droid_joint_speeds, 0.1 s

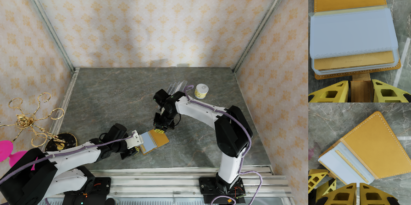R joints 40 109 81 -56 -22 51, 240 -13 66, -19 34 -92, -20 -93 -31, 0. L joints -34 71 19 -3 19 26, 175 95 13, 23 -59 -78, -93 -37 1, 20. Camera -100 21 829, 56 -2 -83, 0 -100 2

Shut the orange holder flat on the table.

[0.01, 0.00, 0.01, -0.01, 0.02, 1.96, 1.00, 0.00, 0.00, 0.00, 0.00, 0.00, 0.00, 0.92]
